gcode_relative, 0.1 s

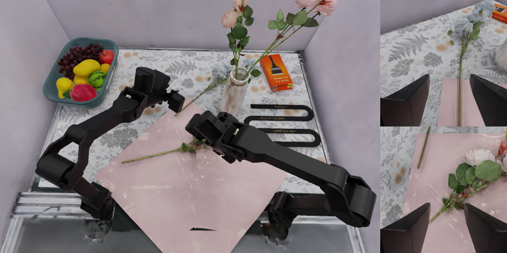R 219 -44 164, 50 26 -82, -39 -78 -49, 36. L 419 84 150, 68 -50 -54, -57 -82 4, 44. Camera -94 11 845, 46 0 -89, 3 -100 1

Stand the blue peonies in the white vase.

T1 G91 G1 X-1.9 Y-8.8 Z6.9 A-1.1 B-4.1 C4.2 S36.6
T2 G91 G1 X7.6 Y-17.5 Z-18.1 A-0.1 B-1.0 C-2.3 S44.7
